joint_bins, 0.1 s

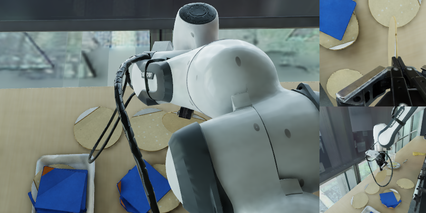R joints 19 39 -9 -104 9 142 110, 637 116 162, 0 1 -100, 96 -27 0, 3. Camera -10 190 1211, 53 0 -85, -1 -100 0

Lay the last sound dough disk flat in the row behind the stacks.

127 129 128 130 128 127 127 9
